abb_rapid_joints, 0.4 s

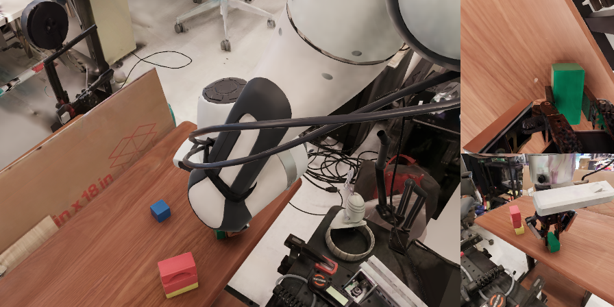R joints -4 24 -3 -139 2 165 -66, 479 -65 26, 0 -1 -100, -84 54 -1, 29. Camera 189 306 741, 41 -54 -73, -80 -61 0
MoveAbsJ [-4.3,24.3,-2.9,-139.2,2.0,164.6,-66.3], vmax, fine, tool0;
g_MoveTo 29.2;

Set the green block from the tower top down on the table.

MoveAbsJ [-4.7,25.8,-2.3,-138.0,3.0,164.6,-66.8], vmax, fine, tool0;
g_MoveTo 0.0;
